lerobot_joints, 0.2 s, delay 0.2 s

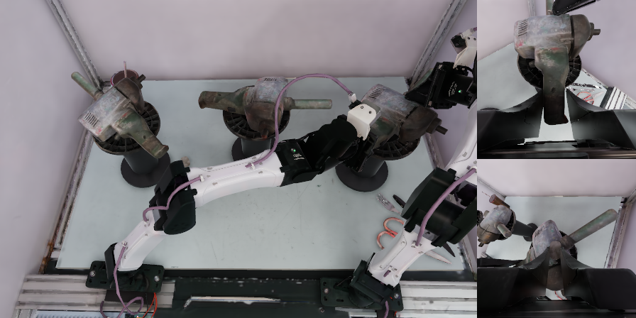R joints -32 102 109 -57 -51 -20, 414 -403 313, 73 49 -47, 34 -87 -36, 24. L joints -67 132 123 -11 -15 -12, 301 -281 247, 63 -71 -31, -72 -69 12, 47. Camera -192 -49 967, 52 8 -85, 8 -100 -4
{"right_j1.pos": -31.7, "right_j2.pos": 102.0, "right_j3.pos": 109.1, "right_j4.pos": -57.3, "right_j5.pos": -51.5, "right_j6.pos": -19.6, "right_grip.pos": 28, "left_j1.pos": -67.0, "left_j2.pos": 131.7, "left_j3.pos": 123.5, "left_j4.pos": -11.3, "left_j5.pos": -15.1, "left_j6.pos": -12.4, "left_grip.pos": 55}

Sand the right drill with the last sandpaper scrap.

{"right_j1.pos": -34.4, "right_j2.pos": 101.0, "right_j3.pos": 110.2, "right_j4.pos": -63.7, "right_j5.pos": -49.0, "right_j6.pos": -23.1, "right_grip.pos": 0, "left_j1.pos": -66.8, "left_j2.pos": 131.8, "left_j3.pos": 123.9, "left_j4.pos": -12.1, "left_j5.pos": -15.2, "left_j6.pos": -12.8, "left_grip.pos": 1}
